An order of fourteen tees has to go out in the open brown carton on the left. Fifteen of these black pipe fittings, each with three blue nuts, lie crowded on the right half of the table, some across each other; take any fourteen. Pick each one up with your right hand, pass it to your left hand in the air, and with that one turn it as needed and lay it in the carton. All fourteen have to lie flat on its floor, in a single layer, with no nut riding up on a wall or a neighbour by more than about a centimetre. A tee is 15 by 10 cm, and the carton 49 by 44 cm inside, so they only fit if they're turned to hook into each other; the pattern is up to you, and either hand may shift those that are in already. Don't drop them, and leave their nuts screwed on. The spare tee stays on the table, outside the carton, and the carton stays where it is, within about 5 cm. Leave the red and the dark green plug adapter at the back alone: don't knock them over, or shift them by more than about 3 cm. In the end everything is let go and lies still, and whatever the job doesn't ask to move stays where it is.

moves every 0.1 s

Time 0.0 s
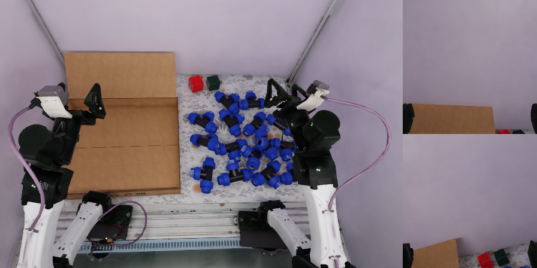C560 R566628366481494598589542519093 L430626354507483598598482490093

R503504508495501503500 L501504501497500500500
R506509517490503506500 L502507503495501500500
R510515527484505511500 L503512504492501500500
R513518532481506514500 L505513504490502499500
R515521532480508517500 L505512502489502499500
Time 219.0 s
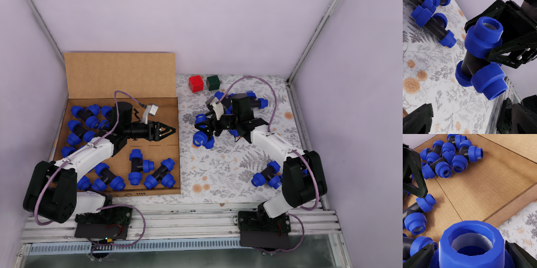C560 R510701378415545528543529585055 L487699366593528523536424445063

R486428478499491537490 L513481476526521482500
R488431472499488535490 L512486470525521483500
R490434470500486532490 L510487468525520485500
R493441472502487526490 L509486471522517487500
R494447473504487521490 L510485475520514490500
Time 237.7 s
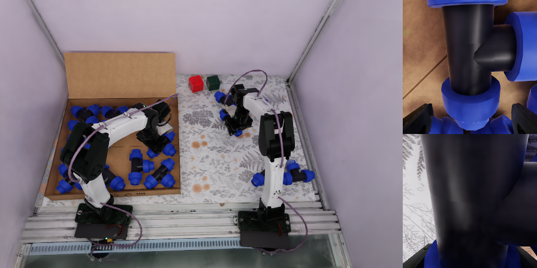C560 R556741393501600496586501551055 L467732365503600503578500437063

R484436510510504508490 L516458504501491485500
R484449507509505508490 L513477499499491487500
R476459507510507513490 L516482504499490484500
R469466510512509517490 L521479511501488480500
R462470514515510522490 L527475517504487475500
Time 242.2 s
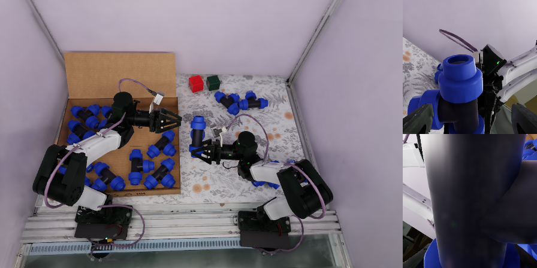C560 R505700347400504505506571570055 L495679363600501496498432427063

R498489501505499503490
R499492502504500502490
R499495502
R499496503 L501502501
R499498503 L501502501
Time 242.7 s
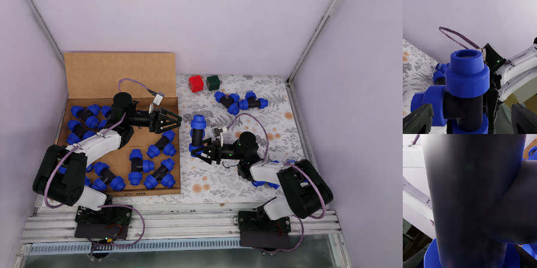C560 R505698346400501504503568573055 L495679363600500495497432427063

R499499503 L501502501
R499499503 L500502501
R500501502 L500502502
R500502501 L500502502
R500503501 L500502502
R500503501 L500501502
R500502500 L500502502
R500502500 L500501502
R500503500
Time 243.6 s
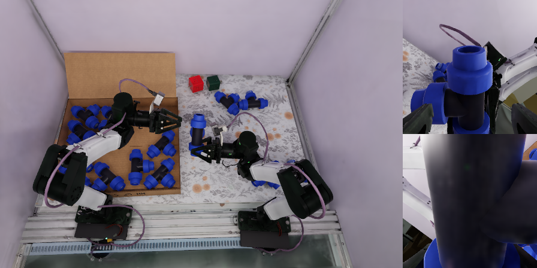C560 R504697347400500504503568573055 L495679363600500495497432427063

R500502500
R500502500
R500502500
hold
hold
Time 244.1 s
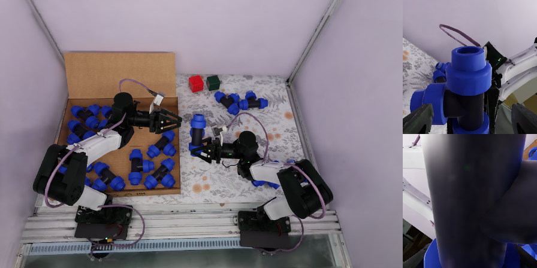C560 R504697347400501504503568573055 L495680363600501495497431427063

hold
hold
L507500502499500499530
L514500504498501499530
L523499503499501499521
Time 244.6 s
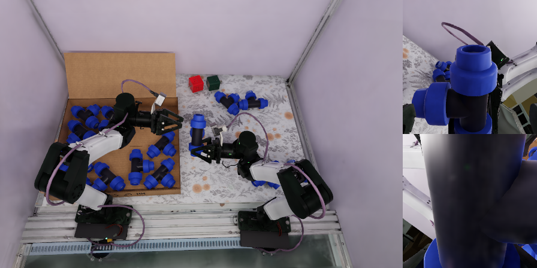C560 R504697347400501504504568573055 L497682363600501495497429430092

L528495501
L529488500504500498500
L525486501504499497500
L521487503504498497500
L513489504504498497500
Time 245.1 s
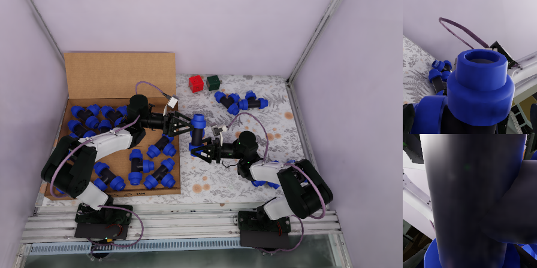C560 R504697347400501504504568573055 L506683362600502493497427431092

L511488504504498497500
L510486503504499497500
L512486502504499497500
L513486501504500497500
L512487501504500497500
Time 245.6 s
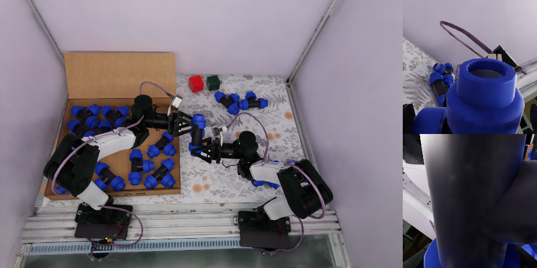C560 R504697347400501504504568573055 L510683363600502495498428431092

L512488501504500497500
L509489500504500498500
L506489500504501498500
L503488501504500497500
L502488501504500497500
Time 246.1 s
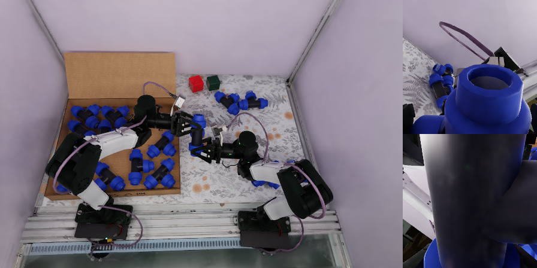C560 R504697347400501504504568573055 L512683363600502495498428431092

L502488501504500497500
L502488500504501497500
L502489500504501497500
L502490500503501498500
L501492499503501498500
L501497498
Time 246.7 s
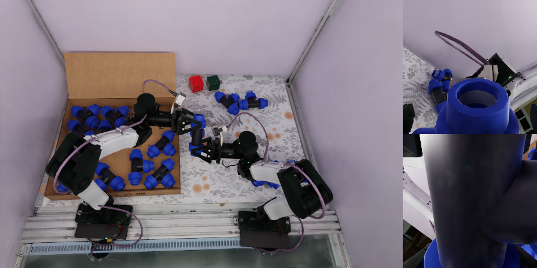C560 R504697347400501504504568573055 L512680364600500495496431428092

L500501498
L500502498
L499503499
L499503499
L499503499
L499503499
L499503499
L499503499
L499503500
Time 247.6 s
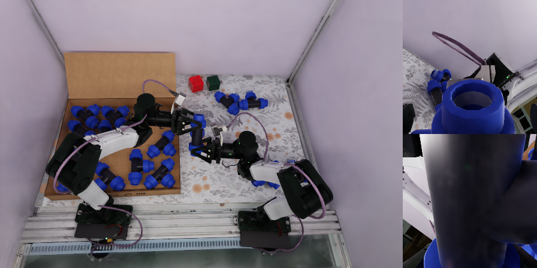C560 R504697347400501504504568573055 L512679363600499494495431428092

L499503500499500501460
L499503500499500501460
L500503500499500501460
L500502500499499501485
L500502500499499501486
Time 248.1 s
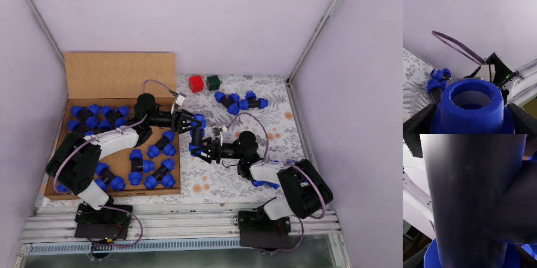C560 R504697347400501504504568573055 L512679363600500494496431428055

L500502500499499501486
L499502500499499500486
L500501500
hold
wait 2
R500499501501500500540
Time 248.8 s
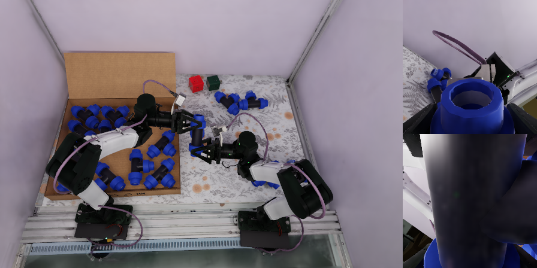C560 R504698346400501504504569572058 L512680363600500495496430429055

R500499501501500500540
R500499501501500500532
R500500502 L500494498
R500500502 L500493498502502499490
R500500502 L500494498502502499490
R500500502 L500494498502502499490
R514500502 L486494499502502499490
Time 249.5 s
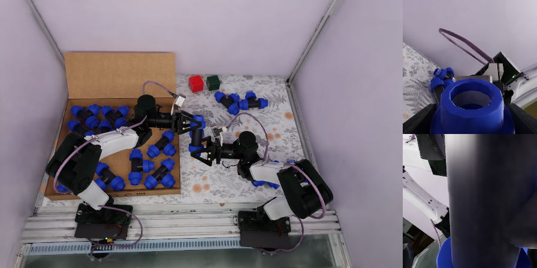C560 R504697346400501503503568573092 L512682364600501497498429430055

R527500501 L471494500
R532499514500504499500 L464495510499497502490
R532499524500506497500 L463497522496490504490
R520504521497504496500 L473498525495488505490
R511505527496504495500 L480503528494487507490
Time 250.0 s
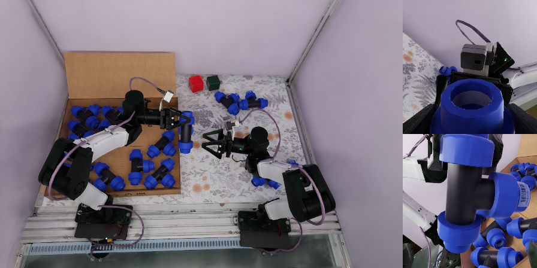C560 R514695354401501513511564576092 L502681367600503500502426433055

R506505533496505494500 L483504532494485508490
R504506535495506494500 L484500534496484508490
R505510541494508493500 L482501536496482509490
R506514544494510492500 L480503535496481510490
R505515542494510492500 L481503532497482510490
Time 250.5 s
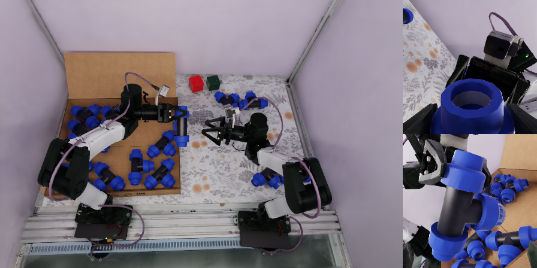C560 R515693369403506522521560577092 L497685377598515514521419445055

R506516544494512491500 L478505531497482511490
R507517545494512490500 L477506530497482512490
R507517542494511490500 L477505528498484511490
R508519545494512488500 L475506526497484513490
R509521544494512487500 L473508524497484514490
